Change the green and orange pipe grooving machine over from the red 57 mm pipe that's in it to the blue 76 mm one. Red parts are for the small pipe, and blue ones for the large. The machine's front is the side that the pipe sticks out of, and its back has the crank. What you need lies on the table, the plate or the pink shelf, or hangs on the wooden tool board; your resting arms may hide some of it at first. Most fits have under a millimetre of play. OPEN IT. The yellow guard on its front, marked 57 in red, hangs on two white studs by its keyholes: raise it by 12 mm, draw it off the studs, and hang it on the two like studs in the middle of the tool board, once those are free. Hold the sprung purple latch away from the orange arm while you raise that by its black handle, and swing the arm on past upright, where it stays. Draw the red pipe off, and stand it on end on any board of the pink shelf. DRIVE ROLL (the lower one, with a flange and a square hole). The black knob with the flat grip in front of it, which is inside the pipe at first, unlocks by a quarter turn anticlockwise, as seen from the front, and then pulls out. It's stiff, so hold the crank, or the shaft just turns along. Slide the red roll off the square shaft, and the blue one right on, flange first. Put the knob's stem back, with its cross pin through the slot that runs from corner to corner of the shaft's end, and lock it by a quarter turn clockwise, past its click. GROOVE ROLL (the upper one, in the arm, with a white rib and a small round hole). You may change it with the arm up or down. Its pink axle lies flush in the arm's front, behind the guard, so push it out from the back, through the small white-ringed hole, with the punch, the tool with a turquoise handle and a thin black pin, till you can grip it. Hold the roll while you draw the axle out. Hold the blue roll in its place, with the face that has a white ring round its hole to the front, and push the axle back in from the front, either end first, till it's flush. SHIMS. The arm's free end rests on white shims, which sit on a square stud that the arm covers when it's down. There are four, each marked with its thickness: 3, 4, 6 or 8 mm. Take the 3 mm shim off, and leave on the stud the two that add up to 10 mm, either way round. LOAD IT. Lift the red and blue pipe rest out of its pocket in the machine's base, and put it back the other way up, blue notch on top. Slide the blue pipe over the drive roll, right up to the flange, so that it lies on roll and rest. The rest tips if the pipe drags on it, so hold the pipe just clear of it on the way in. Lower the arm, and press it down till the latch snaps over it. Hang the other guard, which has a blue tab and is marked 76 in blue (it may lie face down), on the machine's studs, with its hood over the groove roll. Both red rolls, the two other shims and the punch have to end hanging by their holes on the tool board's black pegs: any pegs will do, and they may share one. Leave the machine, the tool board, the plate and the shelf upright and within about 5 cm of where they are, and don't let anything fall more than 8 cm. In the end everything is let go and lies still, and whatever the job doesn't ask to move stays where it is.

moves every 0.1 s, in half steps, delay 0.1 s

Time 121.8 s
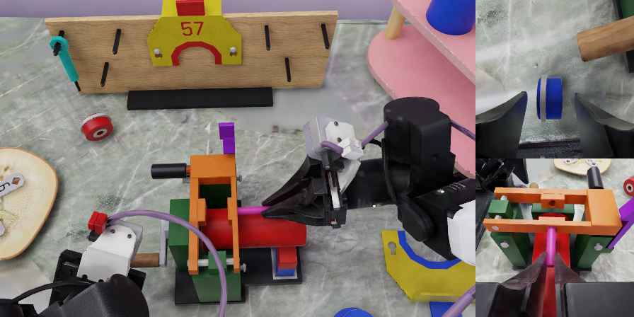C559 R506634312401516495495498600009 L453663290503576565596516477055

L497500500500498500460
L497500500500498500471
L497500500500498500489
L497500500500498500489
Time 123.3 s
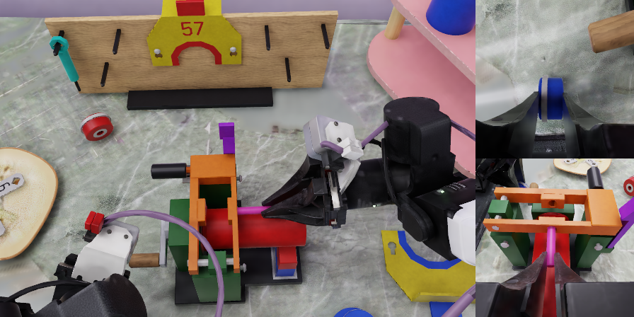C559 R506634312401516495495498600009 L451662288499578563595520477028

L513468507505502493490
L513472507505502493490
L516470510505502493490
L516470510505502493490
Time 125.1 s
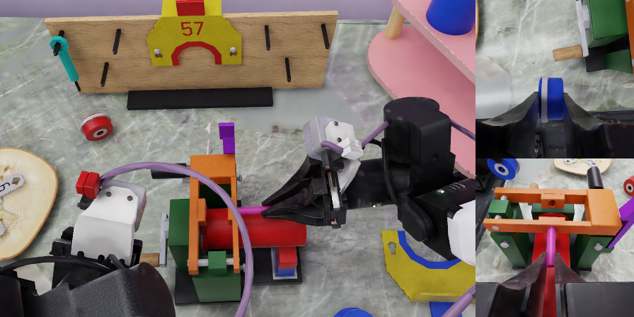C559 R506634312401516495495498600009 L464632289502573568598511485028

L565410561513490494490
L569414570520488496490
L568436566523484494490
L563452562525482493490
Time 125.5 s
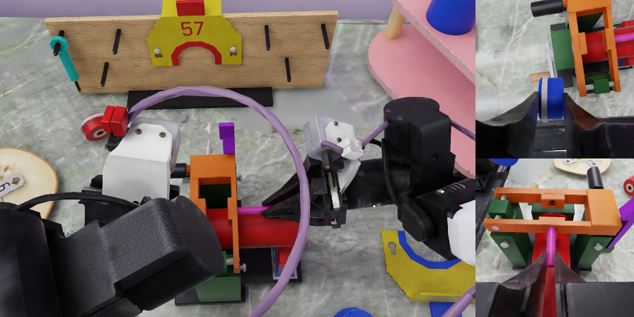C559 R506634312401516495495498600009 L477617297506569572599504488028

L559464558525480490490
L550468549523480487490
L551482551519482485490
L546494553514482486490
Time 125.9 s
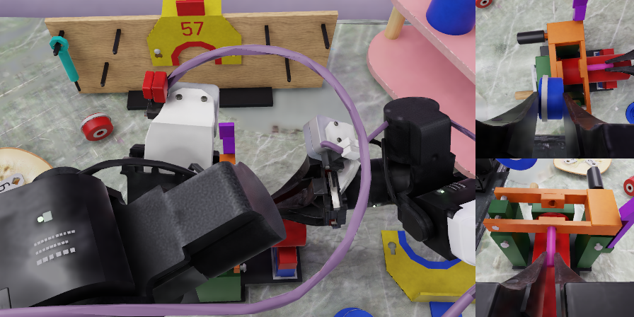C559 R506634312401516495495498600009 L485613304503564577600504493028

L546502553511484486490
L540506553510484487490
L528500541511486488490
L518502529508490491490
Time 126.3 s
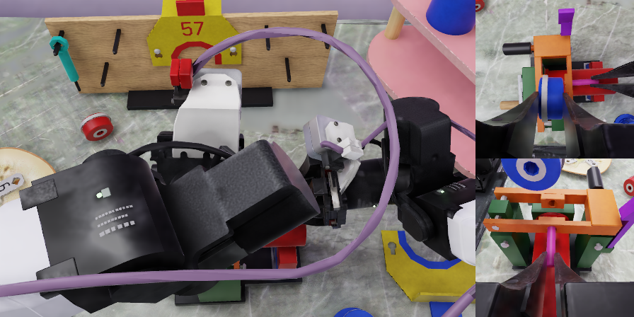C559 R506634312401516495495498600009 L492614309501562578600501498028

L510506522507492492490
L504512520506492495490
L502518519505492496490
L501524517503494500490
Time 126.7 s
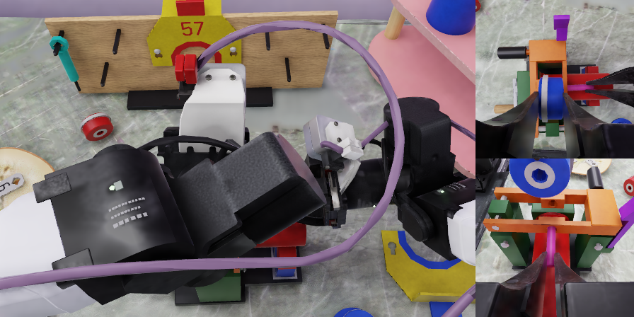C559 R506634312401516495495498600009 L493614311501562579600499499028

L499532514501494502490
L497538513500494503490
L496538511500494503490
L499532511
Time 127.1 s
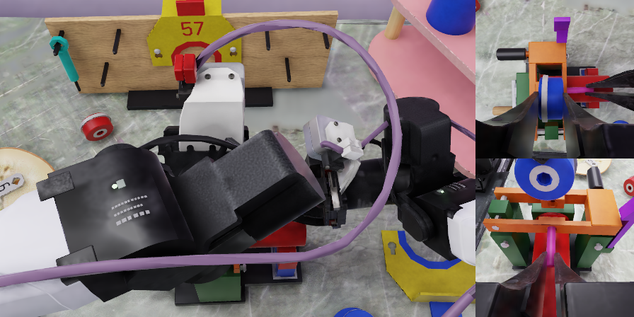C559 R506634312401516495495498600009 L493615312501562579600498500028

L500526510
L502524509
L501524507
L501524507
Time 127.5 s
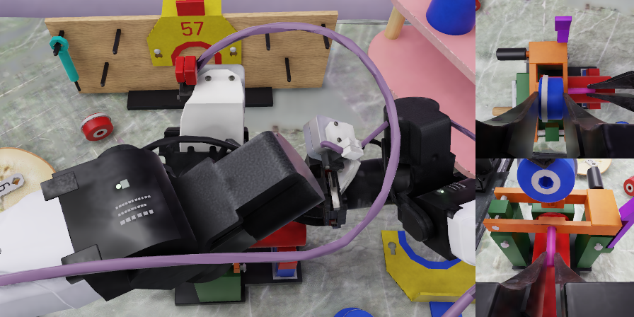C559 R506634312401516495495498600009 L493616312500562579600499500028

L499520508
L499512506
L499502506
L500496503
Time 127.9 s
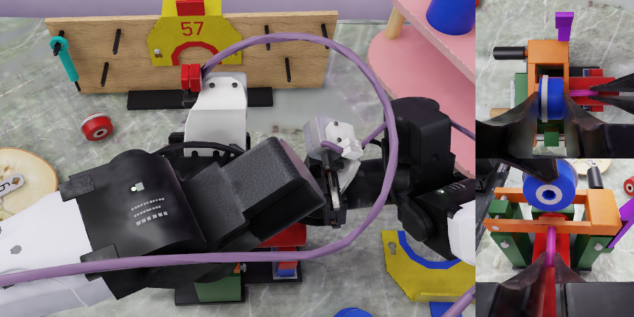C559 R506634312401516495495498600009 L493619313499562578600500502028

L498496501
L496496501
L496496501
L496496501
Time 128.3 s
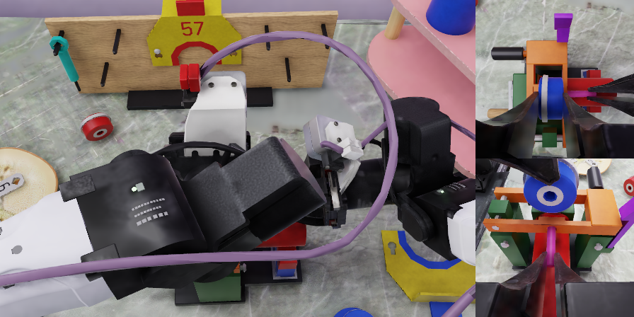C559 R506634312401516495495498600009 L493619313499562579600499502028

L497498500
hold
hold
L500504500499500498490
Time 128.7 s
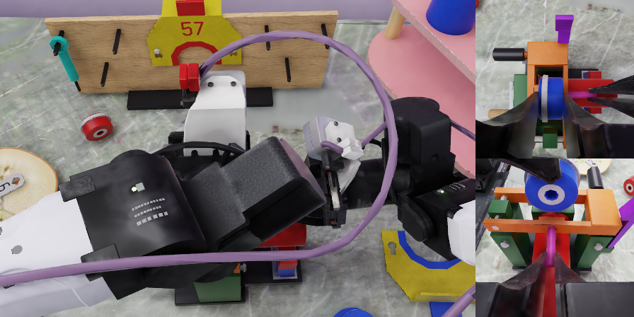C559 R506634312401516495495498600009 L493619313499561579600499502028

L501510502499500496490
L501510502
L498510501
L497504500499500496490
hold
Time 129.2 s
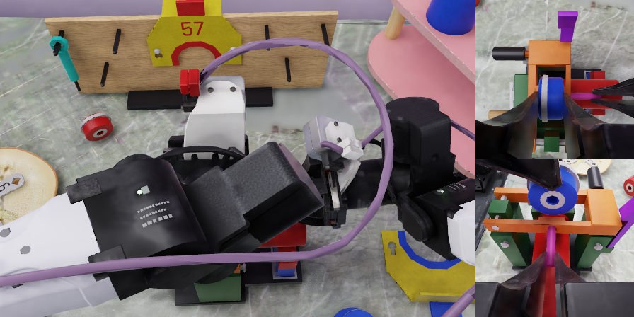C559 R506634312401516495495498600009 L493622314498562579600500503028

L497496497
L497492497
L497492497
L497492497
L497492497
L497492497
L497492497
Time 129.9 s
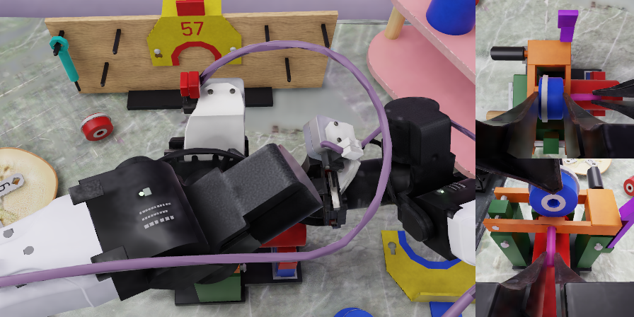C559 R506634312401516495495498600009 L492622314498562579600499503028

L499494496
L500498497
L502504496
L503506495
